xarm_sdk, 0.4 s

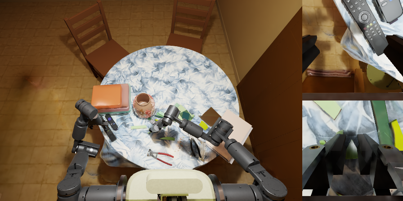R 425 60 35, 21 23 -95, 72 -69 -1, 14. L 403 428 121, -4 2 -100, 4 -100 -2, 78. Camera 40 55 1236, 45 1 -89, -1 -100 -2
right.set_servo_cartesian([424.7, 59.8, 35.2, -179.6, -18.1, 45.9])
right.set_gripper_position(158)
left.set_servo_cartesian([402.6, 428.1, 120.6, -179.0, 2.2, 2.1])
left.set_gripper_position(850)

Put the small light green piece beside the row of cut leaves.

right.set_servo_cartesian([379.9, 78.7, 34.8, -179.9, -17.3, 36.0])
right.set_gripper_position(77)
left.set_servo_cartesian([402.6, 427.9, 120.6, -179.0, 2.3, 2.1])
